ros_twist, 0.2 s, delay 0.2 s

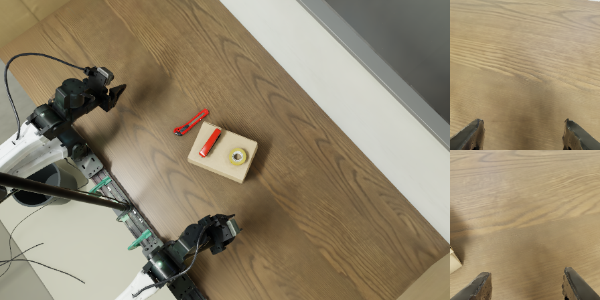R 250 -281 195, 85 -20 -49, -23 -97 1, 41. L 246 293 193, 86 18 -47, 21 -98 0, 44. Camera 215 -277 1225, 15 17 -97, 77 -64 0

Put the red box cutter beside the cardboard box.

right_twist: {linear: {x: -0.009, y: -0.036, z: -0.004}, angular: {x: -0.02, y: -0.05, z: -0.03}}
right_gripper: {position: 0.041}
left_twist: {linear: {x: 0.000, y: 0.000, z: 0.000}, angular: {x: 0.00, y: 0.00, z: 0.00}}
left_gripper: {position: 0.044}
